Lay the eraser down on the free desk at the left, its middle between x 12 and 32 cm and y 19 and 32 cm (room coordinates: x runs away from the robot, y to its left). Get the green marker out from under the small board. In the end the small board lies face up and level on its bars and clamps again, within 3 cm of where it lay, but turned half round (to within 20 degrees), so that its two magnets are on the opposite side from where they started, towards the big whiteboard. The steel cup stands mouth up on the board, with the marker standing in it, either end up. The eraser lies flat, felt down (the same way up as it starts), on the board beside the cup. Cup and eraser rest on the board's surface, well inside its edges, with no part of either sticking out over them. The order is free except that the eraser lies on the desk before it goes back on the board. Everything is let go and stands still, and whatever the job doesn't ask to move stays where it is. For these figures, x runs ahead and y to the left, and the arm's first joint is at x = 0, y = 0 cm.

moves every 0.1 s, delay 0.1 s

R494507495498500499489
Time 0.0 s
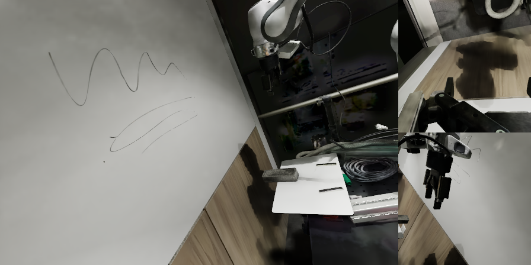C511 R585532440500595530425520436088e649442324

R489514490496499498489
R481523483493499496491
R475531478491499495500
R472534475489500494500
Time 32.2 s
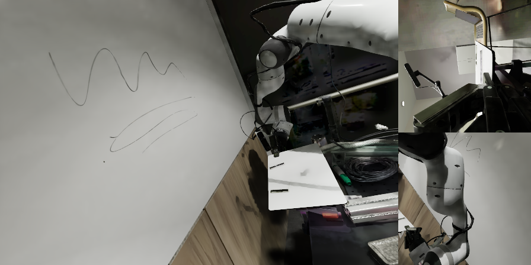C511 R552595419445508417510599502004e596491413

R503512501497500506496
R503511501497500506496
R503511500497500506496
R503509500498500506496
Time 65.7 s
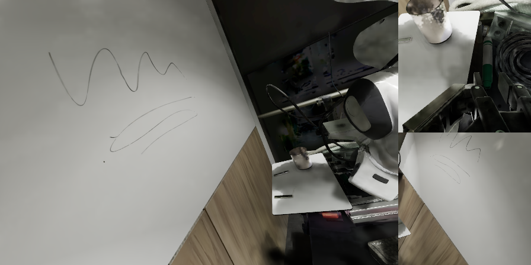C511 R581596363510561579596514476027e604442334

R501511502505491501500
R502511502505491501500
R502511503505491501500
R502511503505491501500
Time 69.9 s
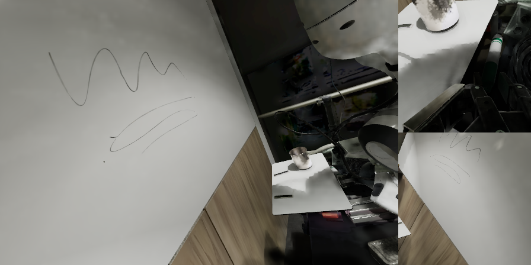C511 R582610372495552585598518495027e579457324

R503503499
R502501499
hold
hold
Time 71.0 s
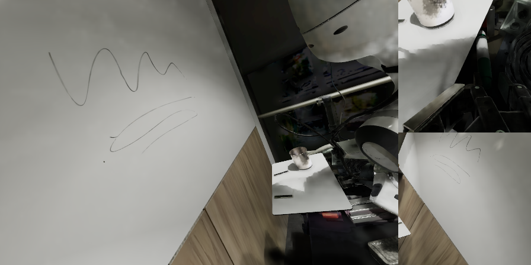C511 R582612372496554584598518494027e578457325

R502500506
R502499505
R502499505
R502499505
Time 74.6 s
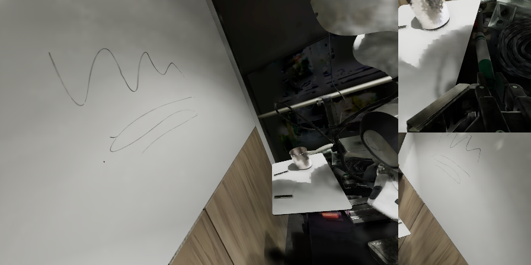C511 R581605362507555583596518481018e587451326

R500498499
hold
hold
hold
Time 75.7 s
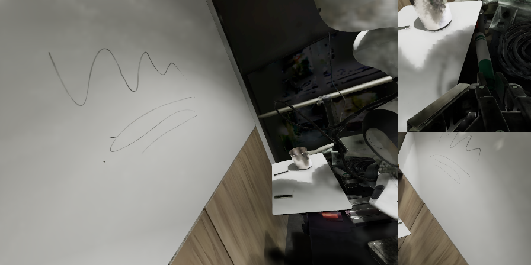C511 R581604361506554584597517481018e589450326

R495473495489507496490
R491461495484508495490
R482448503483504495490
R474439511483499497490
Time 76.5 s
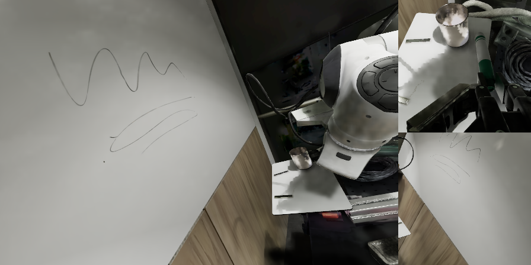C511 R570579363516569570597502476018e627438341

R485456528482494501490
R492466529479495502490
R499476530476496504490
R501482529474496505490
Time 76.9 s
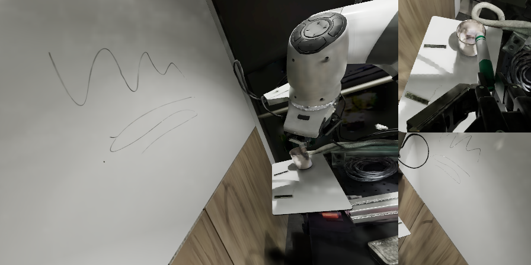C511 R564565370513581558598498481018e650440349

R501487527472496507490
R500488526472496508490
R499488526472496508490e546527515
R498488527472497508490e536524515
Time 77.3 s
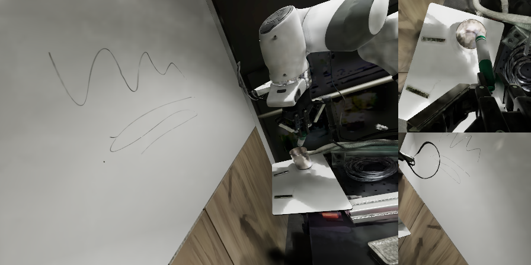C511 R566561378510594534599495485018e667447354

R496487528474497508490
R495486528478498507490
R497486528483499505490
R499489524490500502490
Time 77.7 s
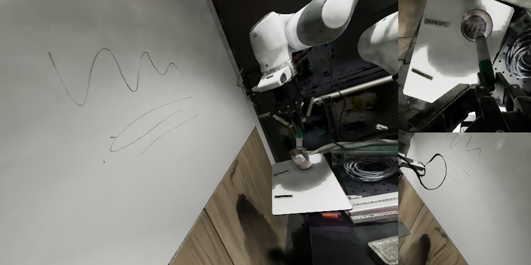C511 R566559382502600507599499490018e676454359

R500491523492501501490
R501492522493501500490
R501492523492501500490
R501492524492501500490
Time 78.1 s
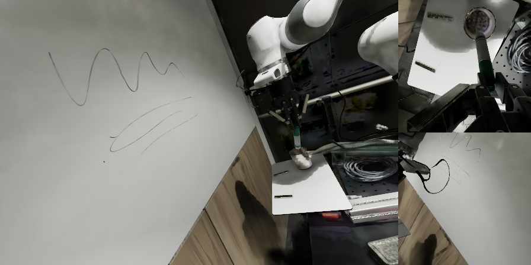C511 R566557385499600496600501492018e678455361

R500492524492501500490
R500492523493501500490
R500494521496501499490
R500495519
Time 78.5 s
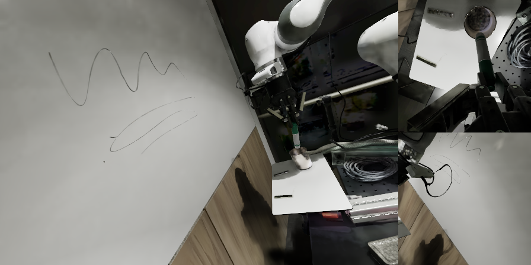C511 R566556387497599487600502492018e678456363

R500497517e492496506
R499497516501502498490
R499497516501502498490
R500497517501502498490
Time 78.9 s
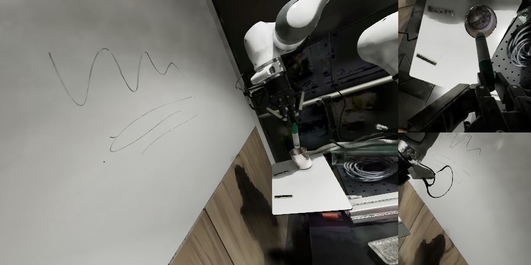C511 R566556388497599485600502493018e678457364

R501498516502502498490
R501500512502502498490
R501501508
R501502504
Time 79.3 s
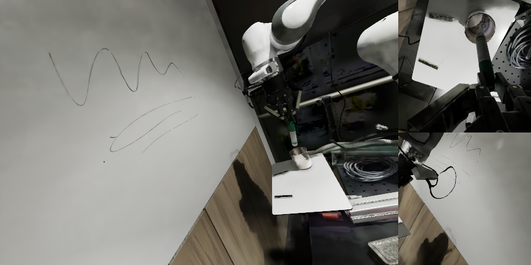C511 R566554391498599486600501491018e677456365

hold
hold
hold
hold
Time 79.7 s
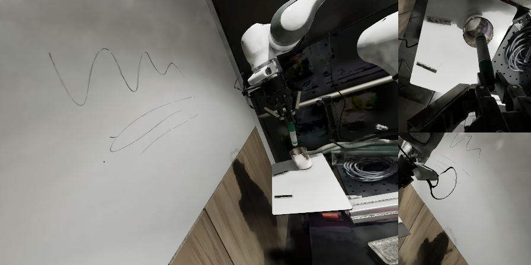C511 R566555392499599487600499491018e676455364

R499499498
R499499498
R499499498
R499499498
R499499498
R499499498
R499499498
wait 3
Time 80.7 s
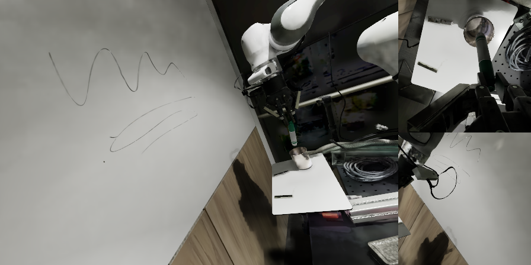C511 R566555392499599487600500491018e676455365

hold
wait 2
R501510498
R502518498500500499490
R501532501
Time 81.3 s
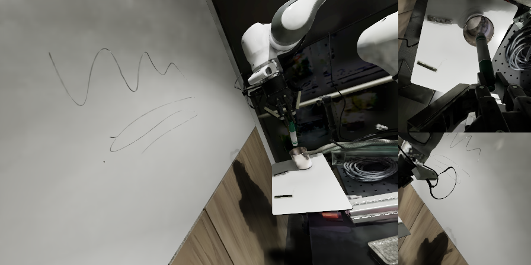C511 R566555391499599486600499491018e676455365

R500540504500501499490
R500542506
R499538508
R499532509
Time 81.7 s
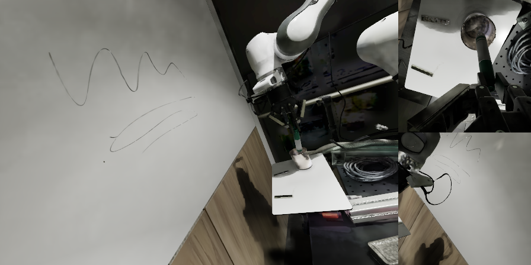C511 R567565391499599486600499490018e673454366

R499526510
R499522511
R499519510
R500517510
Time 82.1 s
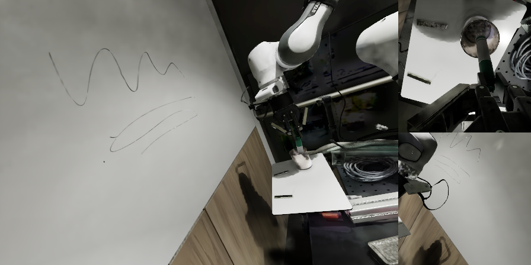C511 R567571391500599486599498489018e668451368

R500516509
R500515509
R500515509
R500513509e487496506
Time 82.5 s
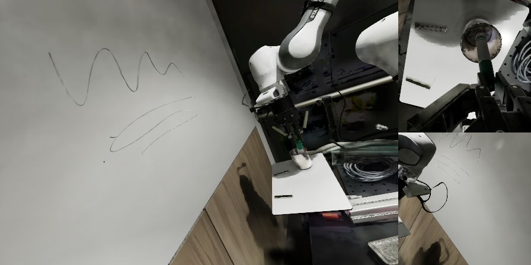C511 R567574392500599486599498488018e665450369

R500510509e490497505
R500507508
R499505508
R499504508
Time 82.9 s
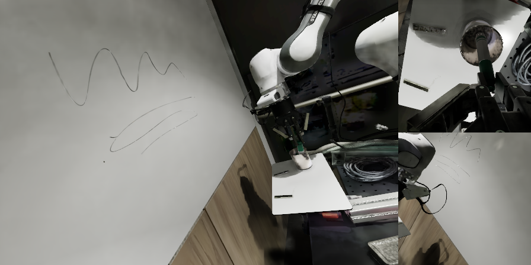C511 R567576392501599486599498489018e663449370

R500503507
R500502506
R500501505
R500500504
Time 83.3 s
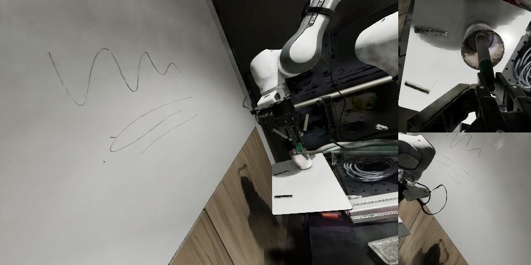C511 R567577393500599486599499490018e663449370

R499499502
hold
hold
hold
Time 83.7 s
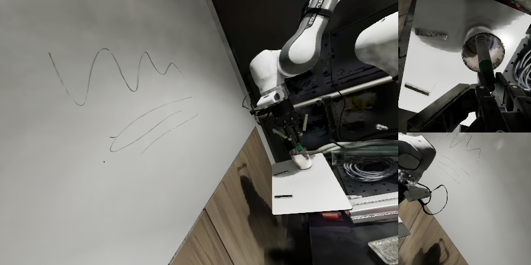C511 R567577394500599487600498490018e662449370

hold
hold
R501500499499500500522
R501500499499500500522
R501500499499500500522
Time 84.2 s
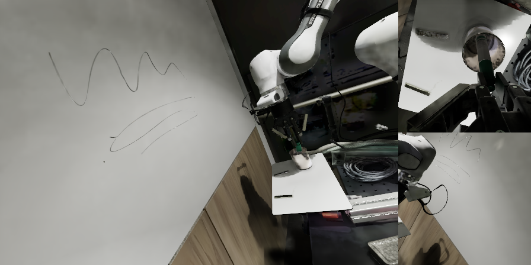C511 R567577394500599487600498490022e662449370

R500500499499500500514
R500499499499500500505
hold
hold
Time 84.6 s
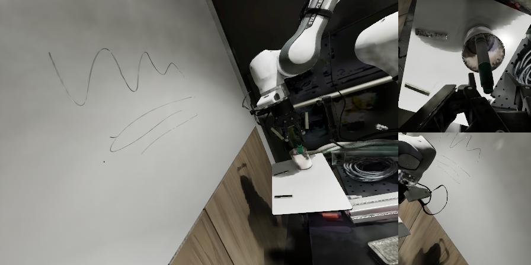C511 R567577394500599487600498490040e662449370

hold
hold
hold
hold
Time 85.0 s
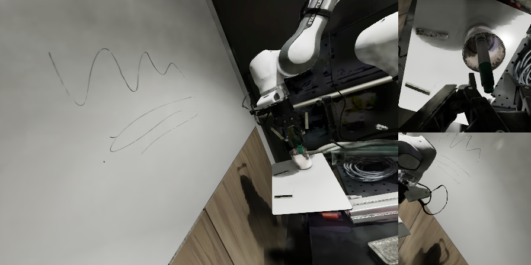C511 R566577394500599486600499490040e662449370

hold
R501489501
R501478503
R498463502501503500500
R497453500502506500500
R495463491504514500528
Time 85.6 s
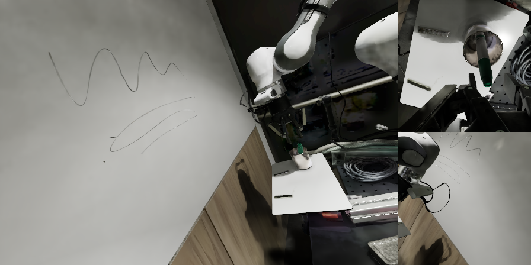C511 R566571395501599486600497491040e664450369

R493478483506521499528
R493492477507526498526
R493502472507528497517
R492507471507529497509
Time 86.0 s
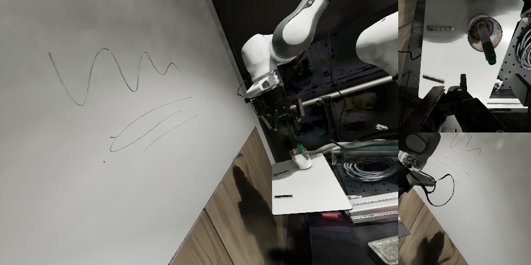C511 R562563390500599489596497474063e668451366

R490509472508530498500
R490511474508530498500
R490512475509531498500
R491514474509531497500
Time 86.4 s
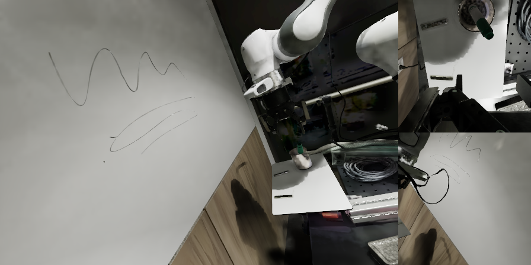C511 R559563381501600494586496449068e665448364

R492516473509530496500
R495520469508529494500
R497524465507529493500
R500528461507528492500
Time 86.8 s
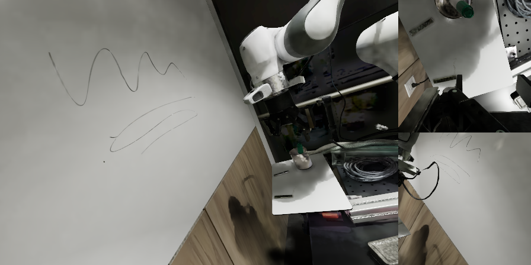C511 R556565371505600500568496427068e659444360

R501530458507527491500
R502526468506521493500
R502527469505520492500
R502527467505521492500
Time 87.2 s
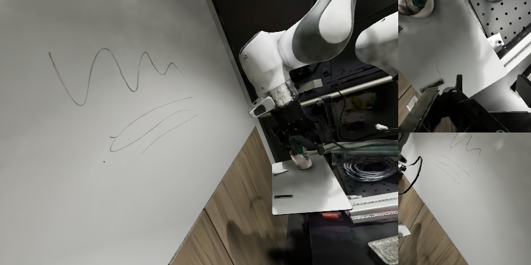C511 R557571359514599501549494413068e648441357

R500522474505518493500
R499523471506519493500
R499525468506521492500
R499522473506518493500
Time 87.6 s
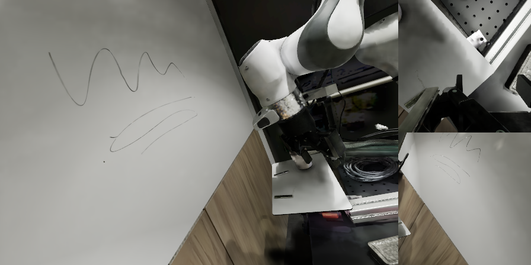C511 R558576349522598500533492406068e639438354

R499525470506519492500
R500526467507521491500
R499524473506518493500
R500526471507518492500
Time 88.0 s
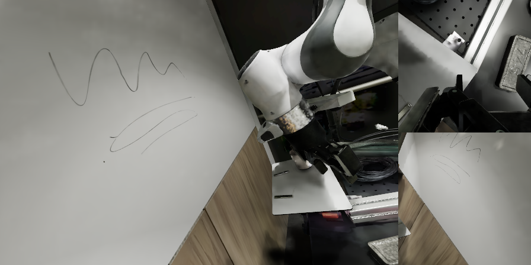C511 R559580339529596497515493401068e628437351

R501527468507520491500
R501524474506518493500
R503530474506516493500
R506534475506514494500
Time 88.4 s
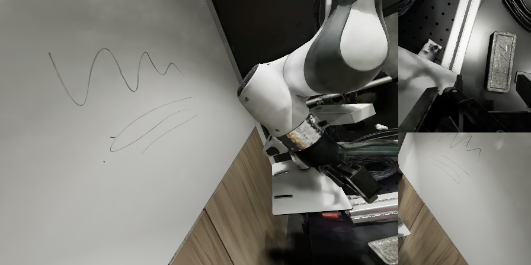C511 R559585329536593494499494400068e618438345

R507534477506512495500
R509535482506509497500
R509533487505506498500
R509531491504504499500
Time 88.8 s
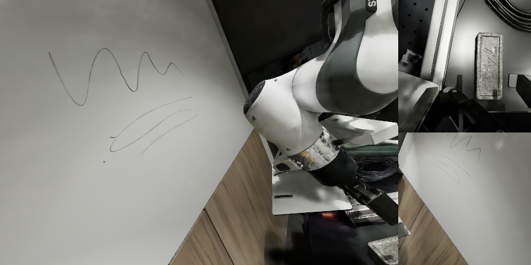C511 R561592322540591492489496401068e610440340

R509527494504504500500
R508524495504503500500
R508520497503502500500
R508518497503502500500
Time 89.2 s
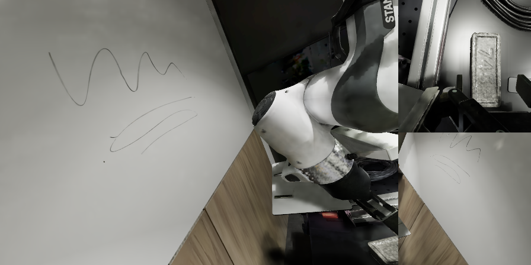C511 R563598319540591493488498401068e605441336

R508517498503502500500
R508517498503502500500
R508517498503502500500
R507515500
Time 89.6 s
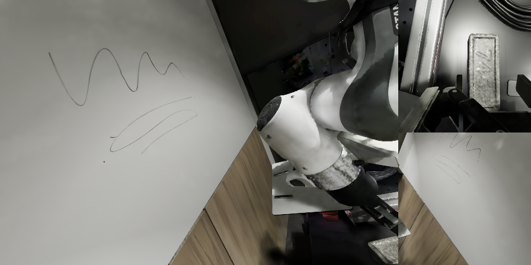C511 R564600317541591493487498401068e603442334

R506513501
R505511502
R504509502
R504508502
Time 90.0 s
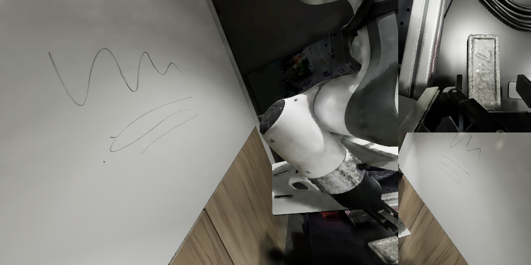C511 R564602317541591493486499401068e601443333

R504508502
R505507502
R505506502
R504503502
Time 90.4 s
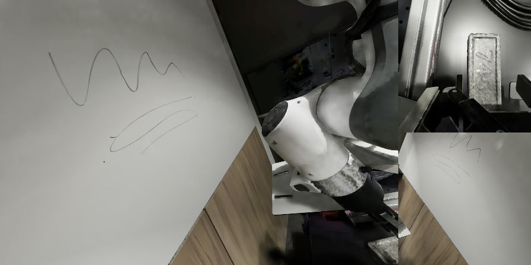C511 R564603317541591494487500401068e600443333

R502501502
R501499501
R500498501
R500498501
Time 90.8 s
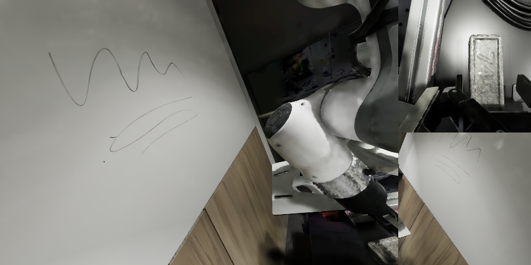C511 R565604317541591495486501401068e600444332

R500498501
R500498500
R500498500
R500498500
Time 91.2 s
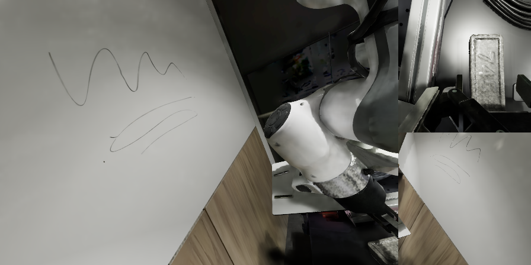C511 R565604317541591495485501401068e600443332

R500498500
R500498500
R500498500
hold
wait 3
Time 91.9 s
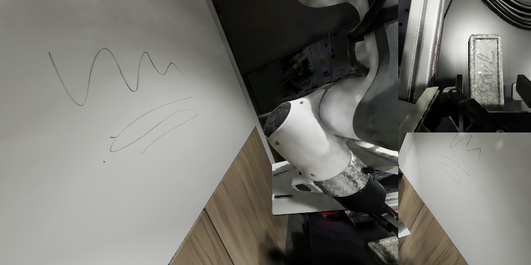C511 R565604317540591494485500401068e600443333

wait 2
R502506500
R504513499
R504523498
R504532498
R502535499
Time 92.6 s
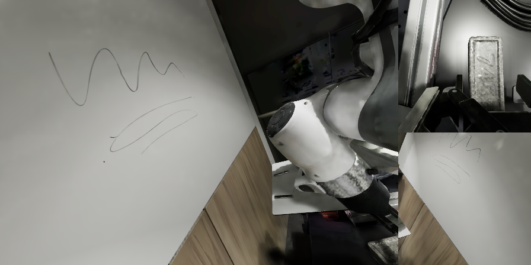C511 R566605317540591494485500401068e599444332

R500535501
R498527501
R495520500
R493513499499499500460
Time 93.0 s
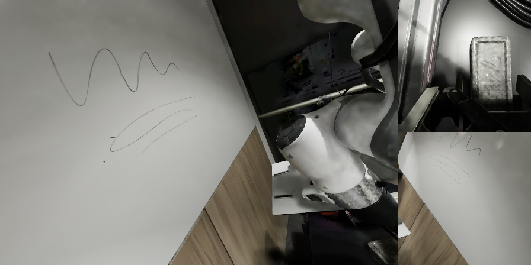C511 R568612317540591495485501401068e593447328

R493510498499499500460
R493508498499499500460
R494508498499499500460
R495508499499499500460
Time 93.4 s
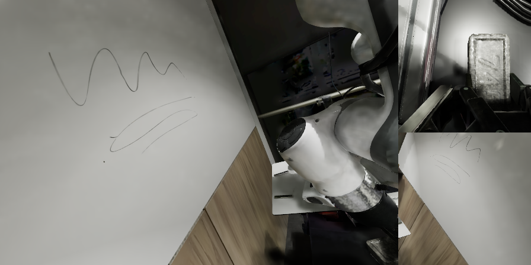C511 R568613317540591495485501401048e592448328

R495507499499499500460
R495507499500499500460
R495507499
R495507499
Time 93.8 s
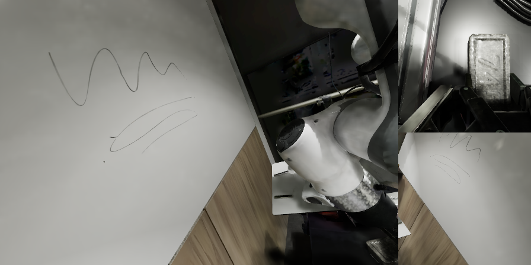C511 R568613317540591494485500401048e592448328

R495507499
R495507499
R495496500
R494485501
R492463503
R492442505
R494435510500496499490
R497436514499493499490
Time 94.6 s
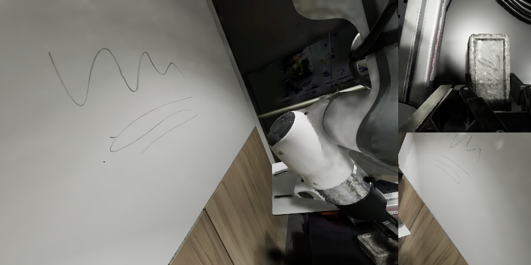C511 R564607319540591495488500401048e597445331

R501453522500487499490
R503470529500482499490
R504484535500477498490
R504491539500474497490
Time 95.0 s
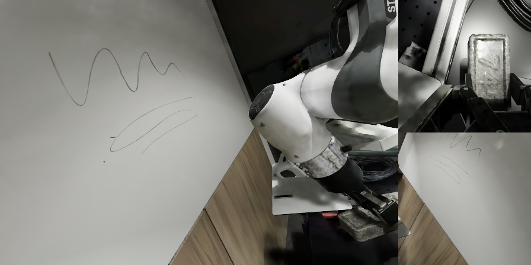C511 R561594324539592500502499400048e608440339

R502494541500473497490
R500493541500473497490
R499493541500473497490
R498493541500473497490
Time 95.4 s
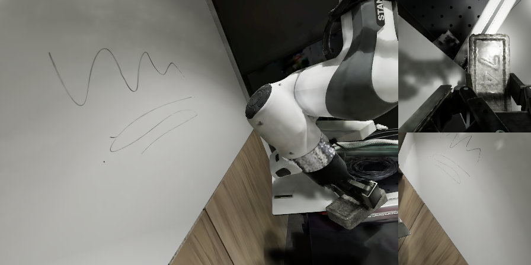C511 R560594335538592510529499404048e608440340

R497492541499473497490
R497492541499473498490
R496492541499473498490
R495492540499473499490
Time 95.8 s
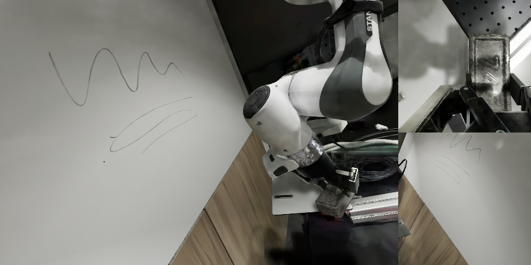C511 R558593347536591520554497416048e608440342

R495493539499472500490
R495494538499472500490
R495495537498473500490
R496496536498473500490
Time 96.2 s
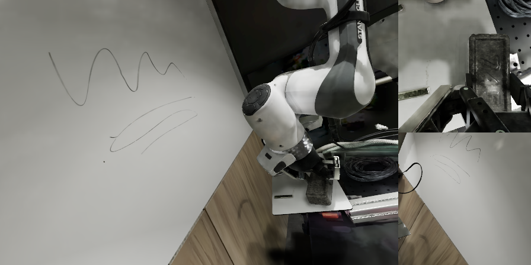C511 R555592359531590530575496434048e609440344

R496502533498477501490
R498507527498482501490
R500509519498487501490
R501512513499492501490
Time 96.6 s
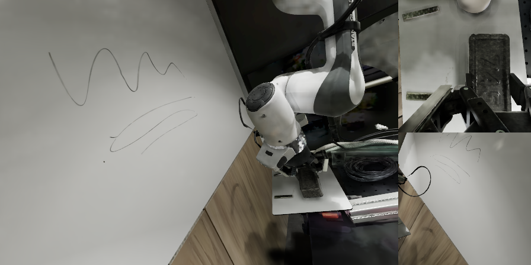C511 R553593369524591535587495452048e609440346

R501514509499495500490
R501515508500497500490
R500514508
R500513508
